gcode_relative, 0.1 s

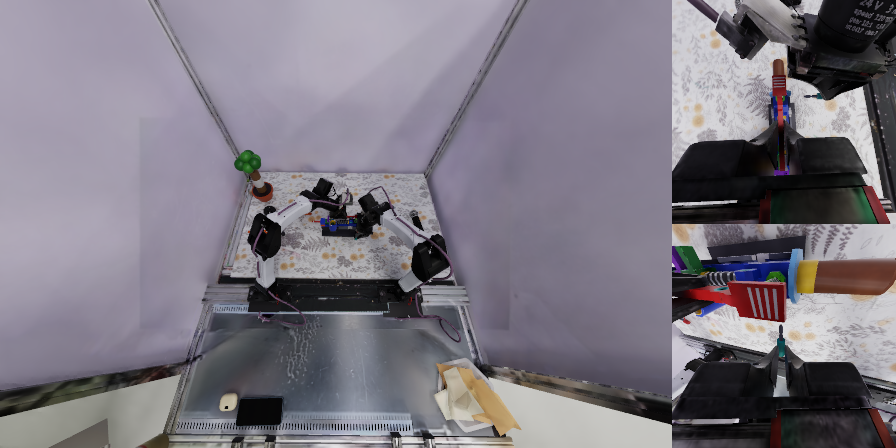R 255 -103 117, 18 31 -93, -8 -94 -33, 12. L 343 -49 152, -4 -84 -54, -100 5 0, 7. Camera -175 -4 972, 50 0 -87, 1 -100 0

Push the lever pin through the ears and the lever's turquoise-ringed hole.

T1 G91 G1 X3.4 Y0.9 Z0.4 A0.0 B0.2 C0.1 S0.0
T2 G91 G1 X0.0 Y0.0 Z0.0 A0.0 B0.0 C0.0 S0.0
